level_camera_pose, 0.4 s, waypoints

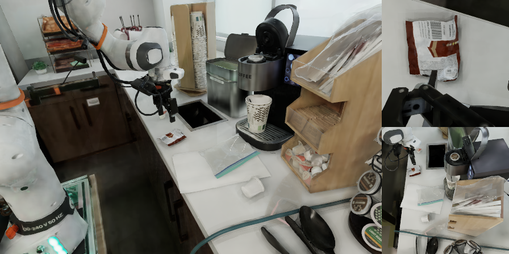R -135 418 817, 0 100 -2, -60 1 80, 84. Camera 486, -4 49 87, 100 9 0
R466604454500600498440501580084

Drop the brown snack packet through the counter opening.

R468603438500600500438500578084
